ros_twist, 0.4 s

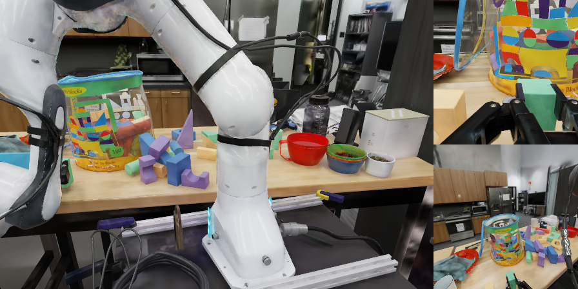R 298 428 81, 95 -30 -2, -30 -95 0, 32. Camera -494 203 421, 89 -26 -37, -28 -96 0

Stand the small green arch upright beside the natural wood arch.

twist: {linear: {x: 0.001, y: -0.001, z: -0.017}, angular: {x: 0.00, y: -0.01, z: 0.00}}
gripper: {position: 0.000}
